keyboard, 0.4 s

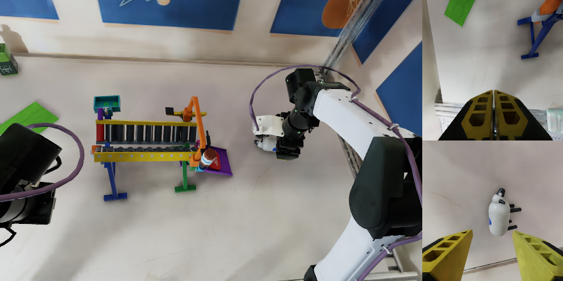R 275 634 414, 1 99 16, 6 -16 99, 63. L -265 529 177, -17 93 32, 98 17 3, 0. Camera 699, 10 84 54, 99 -12 0

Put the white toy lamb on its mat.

R> d1 s1 x1 L> d1
